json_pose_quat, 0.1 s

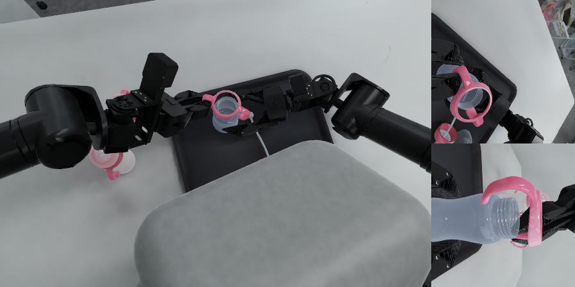R 348 -28 52, 0 97 -26, 100 0 1, 58. L 371 10 140, 31 -64 -70, -77 -60 21, 10. Camera 148 25 826, 17 -3 -98, -17 -99 0
{"right": {"position": [0.348, -0.028, 0.052], "rotation": [0.429, -0.558, -0.563, -0.433], "gripper": 0.058}, "left": {"position": [0.371, 0.010, 0.140], "rotation": [0.252, 0.844, -0.371, 0.295], "gripper": 0.010}}

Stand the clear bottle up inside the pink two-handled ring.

{"right": {"position": [0.345, -0.029, 0.048], "rotation": [0.428, -0.562, -0.563, -0.428], "gripper": 0.018}, "left": {"position": [0.370, 0.010, 0.135], "rotation": [0.253, 0.845, -0.369, 0.293], "gripper": 0.000}}
